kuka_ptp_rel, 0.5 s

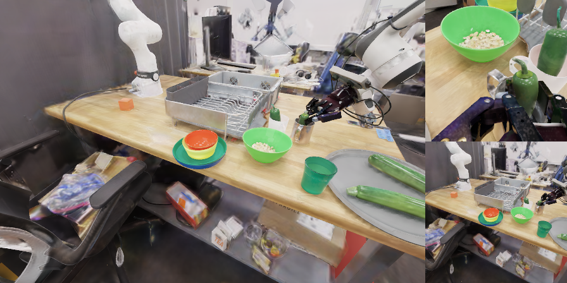R joints -35 57 11 -85 55 113 39, 659 -98 97, 24 83 -49, 97 -26 4, 31. Camera 263 485 390, 75 -38 -54, -45 -89 1

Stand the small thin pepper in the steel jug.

PTP_REL {A1 0.32, A2 0.11, A3 -0.47, A4 0.27, A5 0.23, A6 -0.41, A7 -0.27}
GRIP(30.5)
